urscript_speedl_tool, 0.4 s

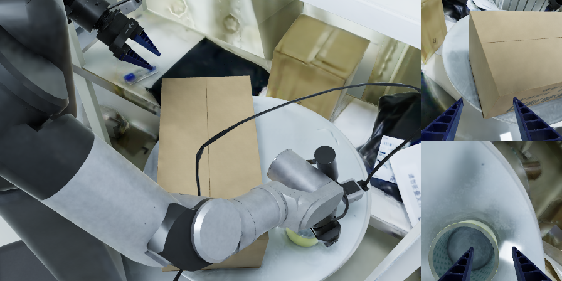R 252 893 410, 36 91 18, 42 1 -91, 46. L -145 739 804, 81 52 -28, -23 -16 -96, 60. Camera 958, 0 80 60, 100 0 0

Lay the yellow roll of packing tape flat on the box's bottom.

speedl(in_tool([-0.034, -0.002, 0.069, 0.00, 0.01, -0.01]), a=5) # right
rq_move(253) # right
speedl(in_tool([0.000, 0.000, 0.000, 0.00, 0.00, 0.00]), a=5) # left
rq_move(106) # left
